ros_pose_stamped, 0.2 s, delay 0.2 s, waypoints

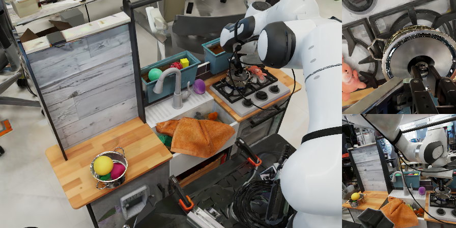R 690 -395 116, 19 -7 -98, 28 96 -1, 16. Camera -83 422 992, 59 -36 -72, -52 -85 0
pose: {position: {x: 0.6896, y: -0.3953, z: 0.1161}, orientation: {x: 0.141, y: 0.985, z: -0.019, w: 0.099}}
gripper: {position: 0.0163}

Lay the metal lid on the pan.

pose: {position: {x: 0.6968, y: -0.4009, z: 0.0935}, orientation: {x: 0.137, y: 0.984, z: -0.014, w: 0.112}}
gripper: {position: 0.0005}
